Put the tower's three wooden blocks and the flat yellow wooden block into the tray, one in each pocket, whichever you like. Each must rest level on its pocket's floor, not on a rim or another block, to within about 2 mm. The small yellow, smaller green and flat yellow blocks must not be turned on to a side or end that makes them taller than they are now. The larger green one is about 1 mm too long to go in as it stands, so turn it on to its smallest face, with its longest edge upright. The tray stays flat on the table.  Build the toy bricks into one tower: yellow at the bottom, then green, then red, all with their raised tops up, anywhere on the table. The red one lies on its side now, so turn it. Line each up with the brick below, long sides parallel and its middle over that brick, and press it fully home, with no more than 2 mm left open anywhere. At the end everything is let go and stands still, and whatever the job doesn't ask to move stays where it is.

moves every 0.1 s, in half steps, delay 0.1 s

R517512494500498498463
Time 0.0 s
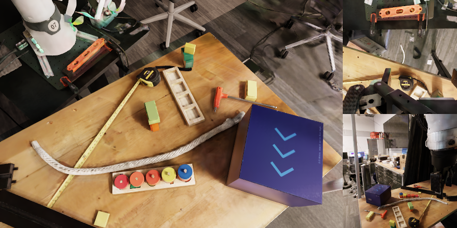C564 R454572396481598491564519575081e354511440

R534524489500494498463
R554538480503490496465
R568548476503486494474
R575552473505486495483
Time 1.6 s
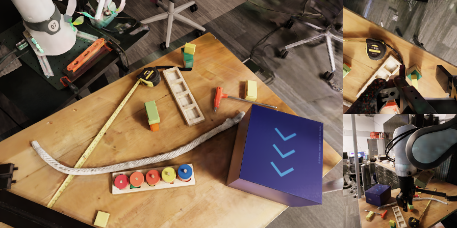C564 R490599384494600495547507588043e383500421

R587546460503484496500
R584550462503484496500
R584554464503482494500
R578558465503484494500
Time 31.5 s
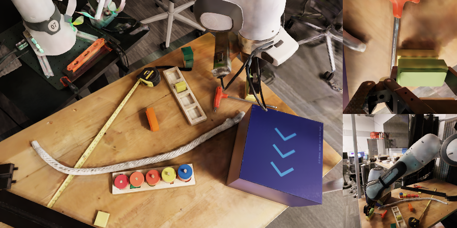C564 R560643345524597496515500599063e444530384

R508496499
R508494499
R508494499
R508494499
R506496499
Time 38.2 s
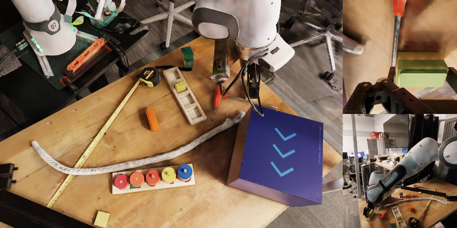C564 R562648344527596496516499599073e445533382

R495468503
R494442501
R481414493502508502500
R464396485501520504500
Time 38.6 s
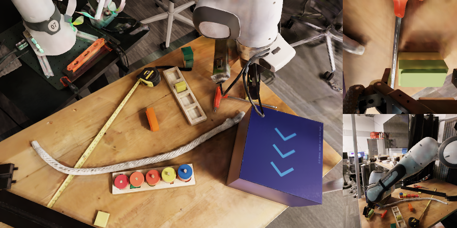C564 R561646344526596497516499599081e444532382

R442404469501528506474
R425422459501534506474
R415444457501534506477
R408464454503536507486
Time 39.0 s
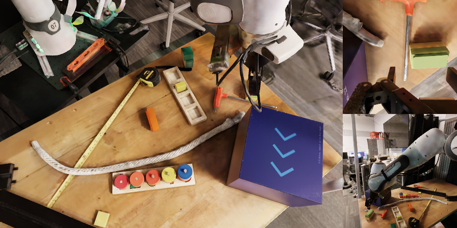C564 R556634338524597494526499597065e440526384

R406476454503536507495
R406482454503536507500
R408486452503538507500
R408486452503538505500
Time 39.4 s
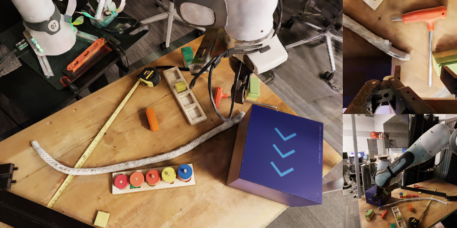C564 R545632328520598491541500591056e435522384

R412486455503536505500
R412486455503536505500
R412486453503538505500
R414488455503536505500
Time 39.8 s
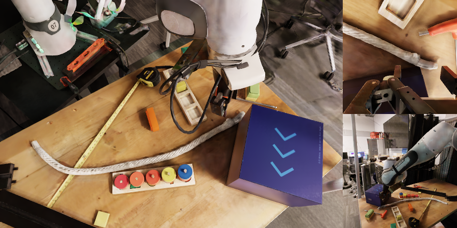C564 R535632320517598490553500585056e432520383

R414488455506536503500
R414488453506536503500
R416486453506538503500
R416486453506538503500
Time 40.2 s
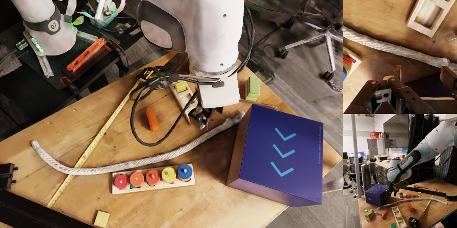C564 R524633310513599489566500575056e429518381

R418486455506538503500
R420486456504536503500
R420488456504536503500
R420488456506536503500
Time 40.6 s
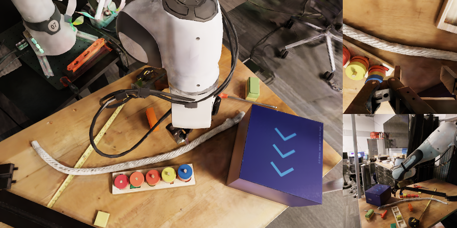C564 R511633299509599489579500562056e426517379

R422488456506536501500
R422486454506538501500
R422486452506538501500
R424486452506536503500
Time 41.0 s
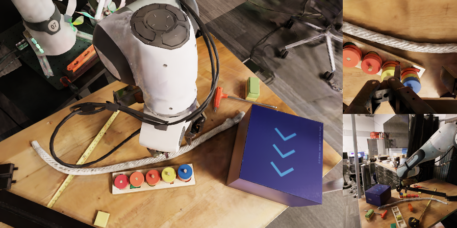C564 R501634291506599490586500550056e424517377

R426486451506536501500
R431486447506538501500
R433488446504538501500
R436490442504538501500
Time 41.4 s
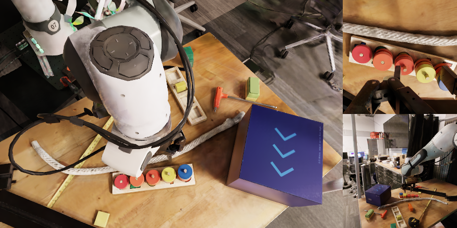C564 R487634281503600492594500534056e422517374

R436494440506538501500
R438496438506536501500
R439498434506536503500
R439502432506538503500
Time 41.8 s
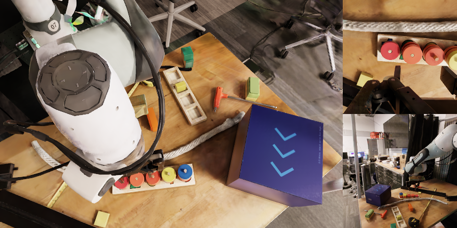C564 R476633273502600494598500518056e420518371

R443502435504536501500
R443506433504536501500
R441508433504536501500
R456508443504530501500
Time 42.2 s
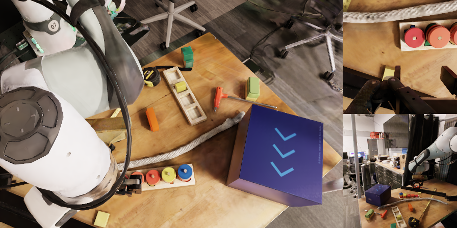C564 R466634264501600496600500503056e419521366

R460516445504530501500
R463520448504530501500
R474518460504524503500
R481526467504524503500
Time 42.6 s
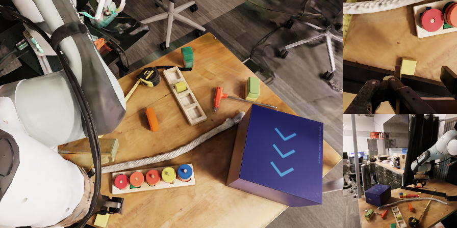C564 R459636258501600498600499492056e418523362

R490530472502522502500
R495526479502520500500
R499526482502516500500
R500522484500514500500
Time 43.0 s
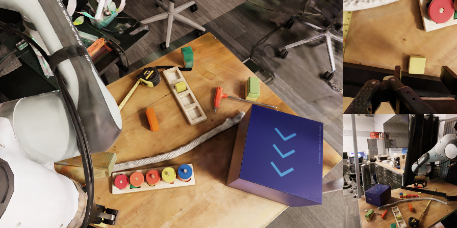C564 R455641255500600500599500484056e419527359

R502518486500512502500
R504516486498510502500
R506514487498508500500
R506510487496508499500
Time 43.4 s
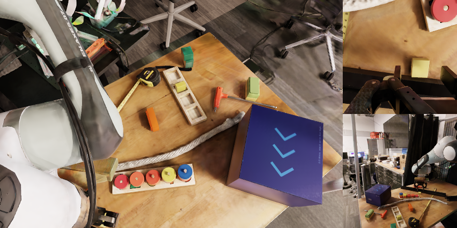C564 R455645254500600502598501481056e420529357

R506510487496508499500
R506508485496506499500
R506508485496506499500
R507506483494506499500
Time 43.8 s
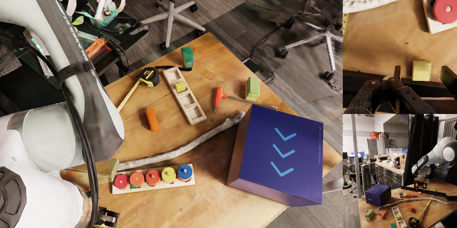C564 R454647255499600503598501481056e420530357

R507504483494506499500
R507500483494506499500
R506498485494506499500
R508498485494506499500
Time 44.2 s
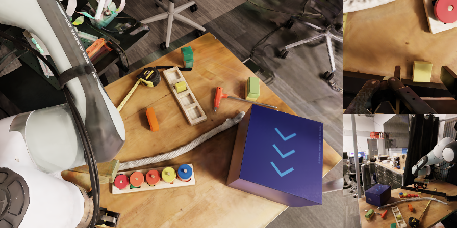C564 R454648255499600502598501481056e420531356

R508498485494506499500
R506498489496506499500
R505500493
R503500496
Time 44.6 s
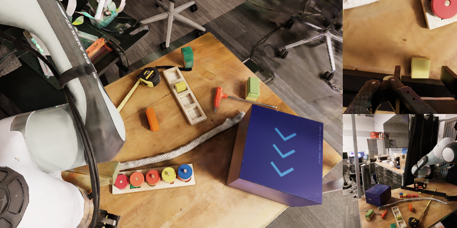C564 R455647253499600501598501479056e421531356

R502500498
hold
hold
hold
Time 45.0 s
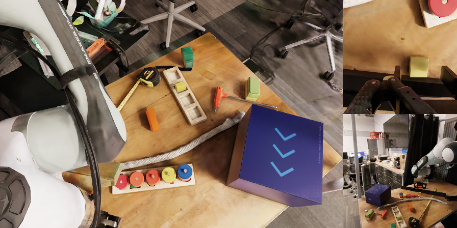C564 R455648253500600500598500478056e421531356

hold
R498504500500498500500
R498506500500494500500
R498510500500494500500
R498512498500492500500
R496514497500492500500
R496514497500494500500
R496512497500494500500
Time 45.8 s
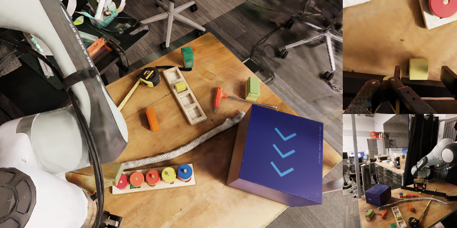C564 R456649253499600500598501478056e421532356

R496510497500494500500
R496506497500494498500
R496504497
R496502497
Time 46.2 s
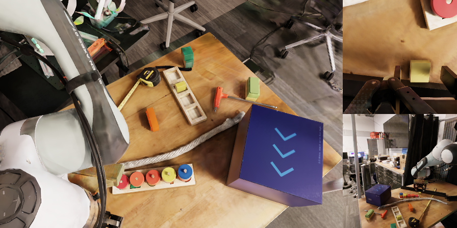C564 R456651253499600500598501478056e421533355

R496500497500494498500
R496500497500494498500
hold
R498500500500498500460
